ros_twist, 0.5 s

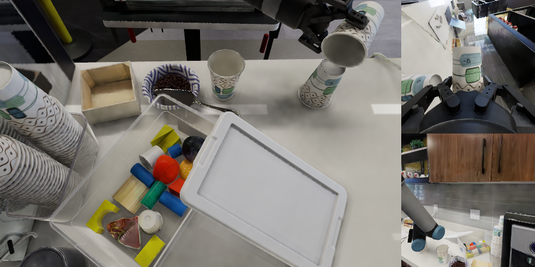R 438 323 198, 64 77 -5, 15 -6 99, 79. Camera 848 20 579, -45 -1 -89, 0 100 -1

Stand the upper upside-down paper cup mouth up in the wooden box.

twist: {linear: {x: 0.000, y: 0.001, z: 0.006}, angular: {x: -0.27, y: -0.32, z: 0.01}}
gripper: {position: 0.079}
